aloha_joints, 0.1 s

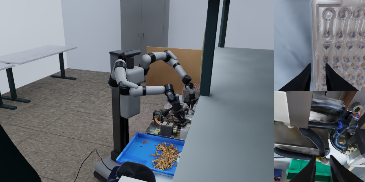R joints -64 30 -54 -92 -86 -63 -27, 555 -19 130, 35 24 -91, -57 82 0, 21. L joints -65 85 -83 -106 2 15 -54, 369 392 34, -1 0 -100, -100 -10 1, 22. Torso joints 487. Base. Camera 1348 -1305 881, -65 68 -34, 72 69 0
[-1.132, 1.482, -1.445, -1.846, 0.039, 0.255, -0.940, 0.25, -1.111, 0.524, -0.948, -1.598, -1.506, -1.104, -0.479, 0.23, 0.487, 0.000, 0.000, 0.000]

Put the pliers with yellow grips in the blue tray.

[-1.132, 1.482, -1.445, -1.846, 0.039, 0.255, -0.940, 0.25, -1.102, 0.513, -0.948, -1.587, -1.525, -1.102, -0.473, 0.23, 0.487, 0.000, 0.000, 0.000]
